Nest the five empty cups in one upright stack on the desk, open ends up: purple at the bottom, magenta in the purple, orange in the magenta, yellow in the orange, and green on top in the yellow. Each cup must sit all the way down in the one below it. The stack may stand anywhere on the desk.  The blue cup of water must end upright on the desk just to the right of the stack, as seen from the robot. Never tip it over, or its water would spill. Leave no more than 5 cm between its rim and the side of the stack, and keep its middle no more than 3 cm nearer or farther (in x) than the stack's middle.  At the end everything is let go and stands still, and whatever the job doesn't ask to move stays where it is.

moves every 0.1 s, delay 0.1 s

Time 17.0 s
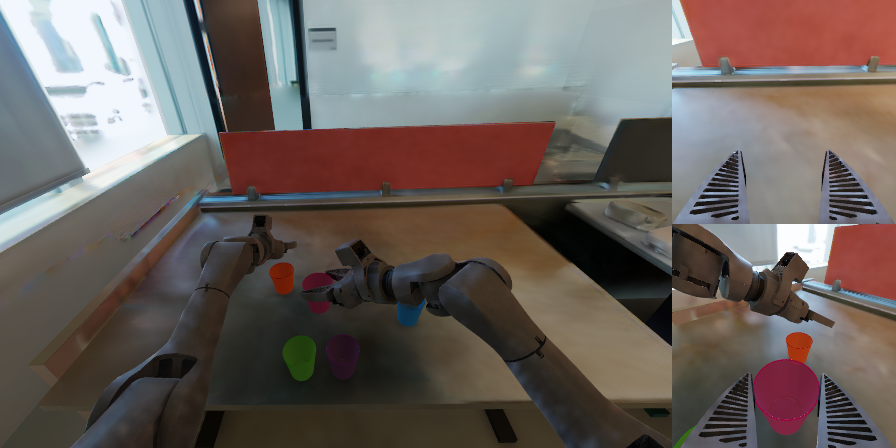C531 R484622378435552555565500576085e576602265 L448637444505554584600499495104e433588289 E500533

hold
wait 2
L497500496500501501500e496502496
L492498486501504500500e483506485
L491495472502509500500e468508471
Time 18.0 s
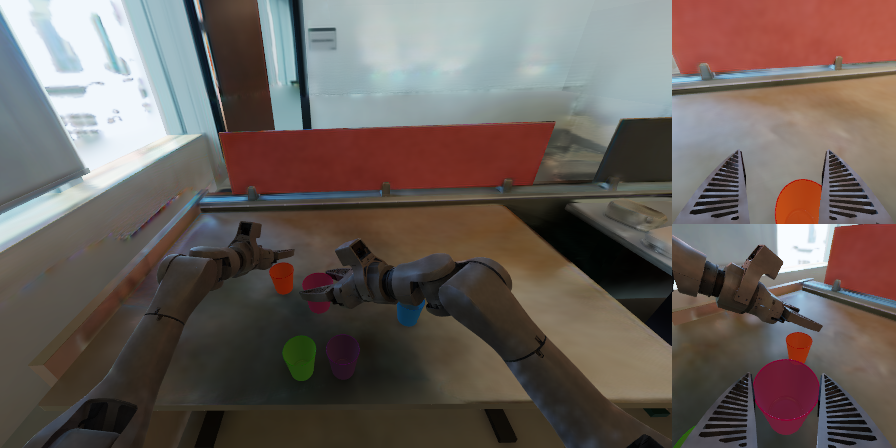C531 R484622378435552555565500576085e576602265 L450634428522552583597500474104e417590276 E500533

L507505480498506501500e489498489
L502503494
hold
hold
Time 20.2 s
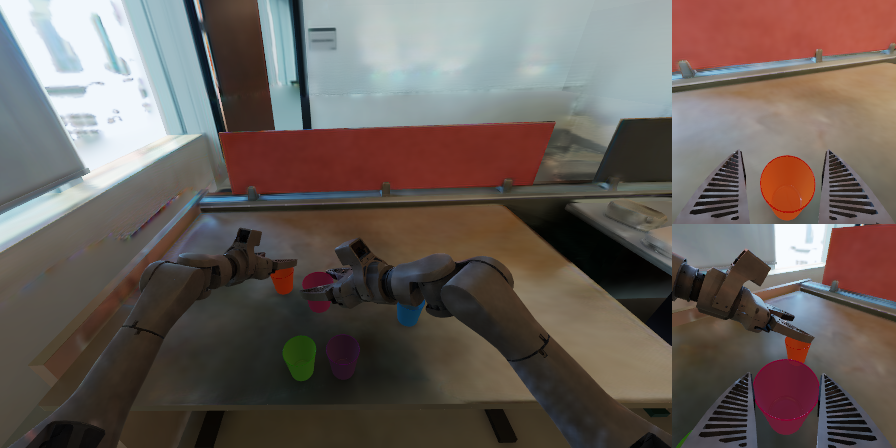C531 R484621378436552556566500575085e577602266 L452635420528554579594500467104e411589271 E500533

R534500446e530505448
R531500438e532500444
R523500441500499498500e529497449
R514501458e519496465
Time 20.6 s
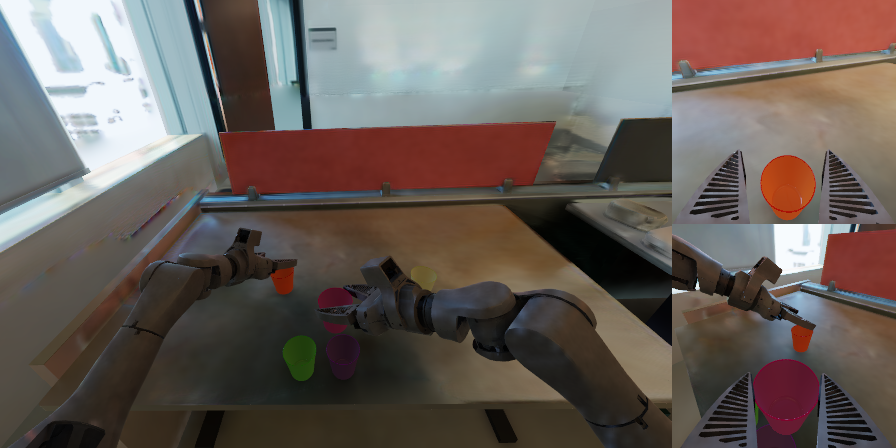C531 R496617357436551557567501574085e588603248 L452635420528554579594500467104e411589271 E500533

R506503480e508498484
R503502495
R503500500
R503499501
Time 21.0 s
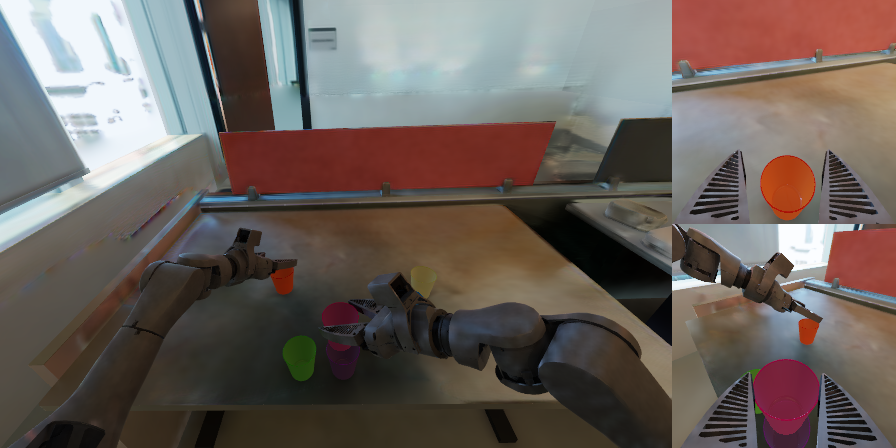C531 R498618349436552556566500575085e592602240 L452635420528554579594500467104e411589271 E500533

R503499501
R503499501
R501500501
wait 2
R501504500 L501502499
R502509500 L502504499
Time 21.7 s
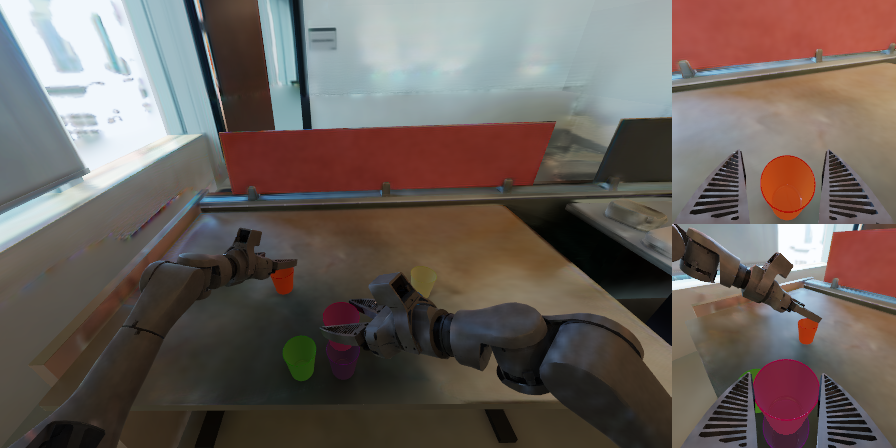C531 R498618349436552557566500575085e592602239 L452635420528554579594500467104e411589271 E500533

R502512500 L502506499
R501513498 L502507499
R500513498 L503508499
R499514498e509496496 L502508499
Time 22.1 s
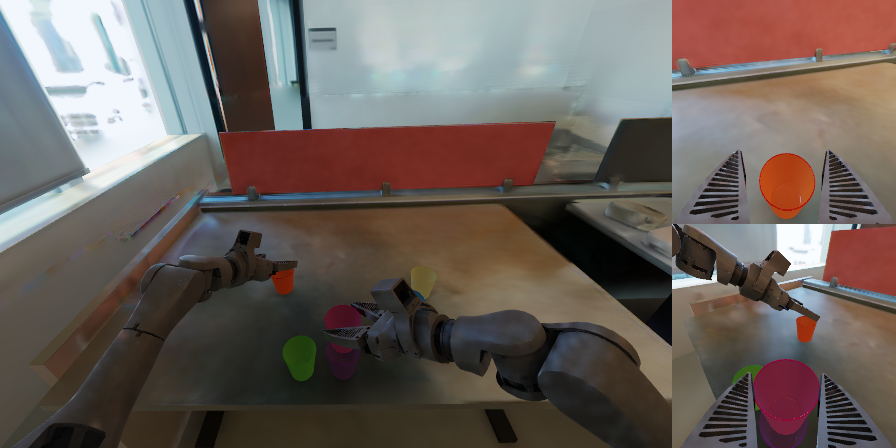C531 R499622350437552557567500574085e594601237 L453637420528554579594500467104e412589270 E500533

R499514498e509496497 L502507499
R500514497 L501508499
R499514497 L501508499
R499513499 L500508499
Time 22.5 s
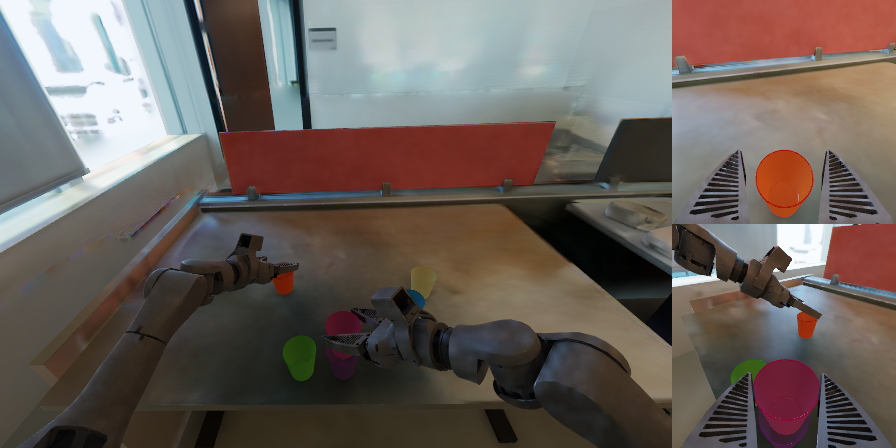C531 R499626349436552557567500574085e596600235 L454639420529554579594499467104e412590270 E500533

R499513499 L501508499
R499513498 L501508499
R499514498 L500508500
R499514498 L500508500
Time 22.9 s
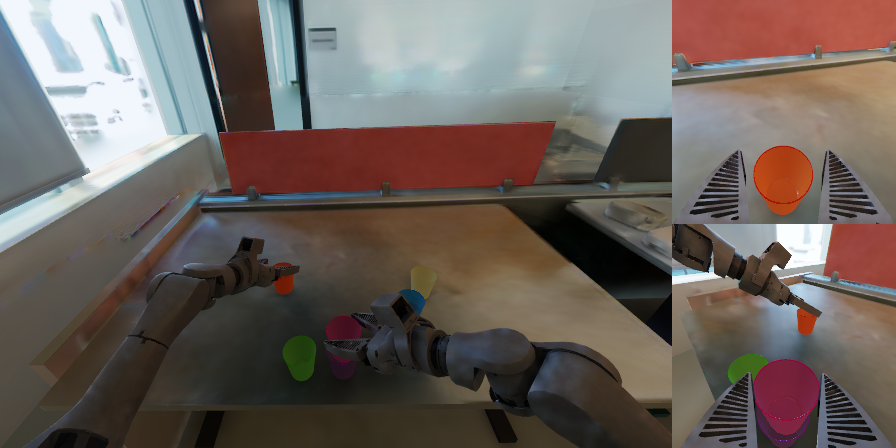C531 R499631350437552557567500574085e597599233 L454641419529554579594499467104e412590269 E500533

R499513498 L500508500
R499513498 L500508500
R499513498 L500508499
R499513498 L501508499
